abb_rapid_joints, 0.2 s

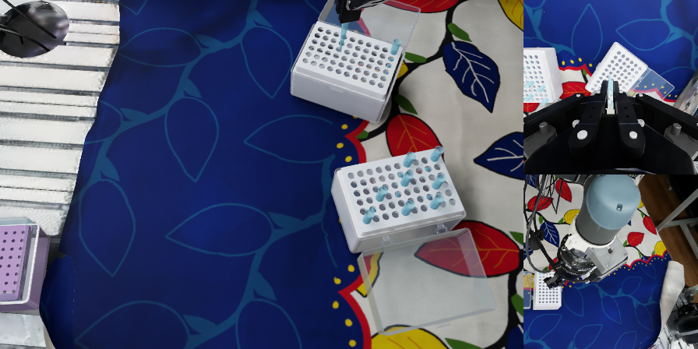R joints -26 -65 68 -92 -90 -41, 645 -189 156, 0 0 -100, 29 -96 0, 9. Camera 706 218 564, 3 -45 -89, -100 -7 0
MoveAbsJ [-25.8,-65.3,68.2,-92.4,-89.9,-41.2], vmax, fine, tool0;
g_MoveTo 8.8;

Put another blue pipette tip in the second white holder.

MoveAbsJ [-27.3,-64.1,66.6,-91.7,-89.9,-42.6], vmax, fine, tool0;
g_MoveTo 0.0;
